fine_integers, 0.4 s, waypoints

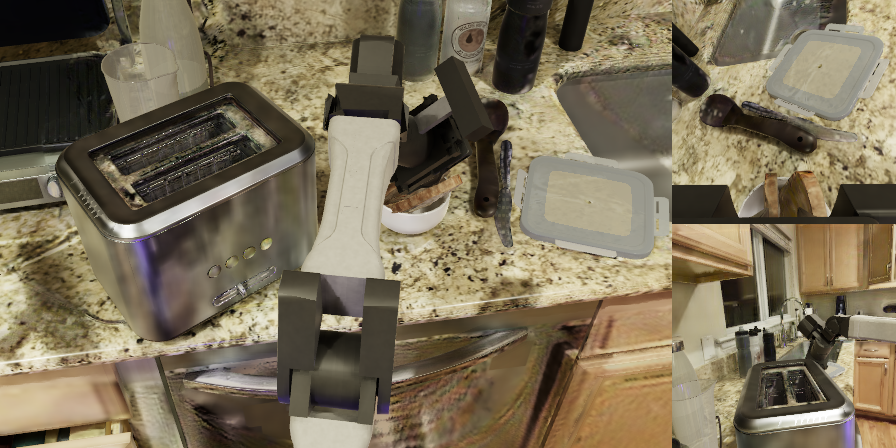R 556 -226 94, 36 -70 -62, -92 -16 -36, 25. Camera -116 -11 711, 69 -10 -71, -15 -99 0
55645,-22568,9395,18442,-18400,12085,2500

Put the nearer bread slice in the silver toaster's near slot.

55755,-23191,10395,19002,-18247,12426,2456
